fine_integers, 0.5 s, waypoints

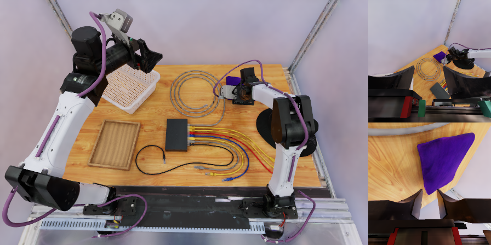R 515 -288 38, 53 -5 -85, 85 -5 53, 41. L 404 131 420, 74 -67 -7, -66 -75 6, 84. Camera -113 8 855, 50 2 -86, 2 -100 -1
51498,-28790,3801,19497,18354,5073,4084,40356,13121,42031,18657,-6497,17053,8423

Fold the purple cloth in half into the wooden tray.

51782,-28620,827,19413,18567,5255,3530,40355,13122,42042,18654,-6498,17056,8423
